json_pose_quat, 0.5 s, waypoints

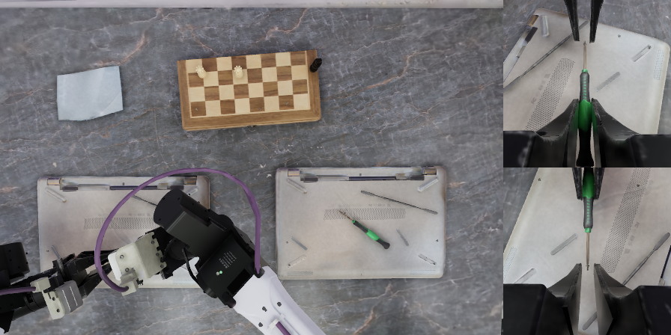R 295 175 79, -28 77 -57, 94 34 0, 14. L 266 255 73, 33 -90 -27, -94 -34 0, 12. Camera 457 5 739, -3 0 -100, 0 -100 0
{"right": {"position": [0.295, 0.175, 0.079], "rotation": [0.377, -0.508, -0.727, -0.267], "gripper": 0.014}, "left": {"position": [0.266, 0.255, 0.073], "rotation": [0.345, 0.654, -0.457, 0.495], "gripper": 0.012}}

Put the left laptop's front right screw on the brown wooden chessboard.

{"right": {"position": [0.294, 0.179, 0.074], "rotation": [0.378, -0.512, -0.724, -0.265]}, "left": {"position": [0.265, 0.255, 0.073], "rotation": [0.346, 0.654, -0.457, 0.494], "gripper": 0.000}}
